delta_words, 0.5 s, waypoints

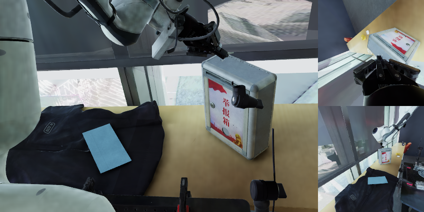R 122 403 752, 76 63 -16, -53 75 40, 5. Camera 739, -8 60 80, 99 14 0

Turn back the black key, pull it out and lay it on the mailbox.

R right 9 down 24 away 12 tipnear 1 ccw 1 close 5
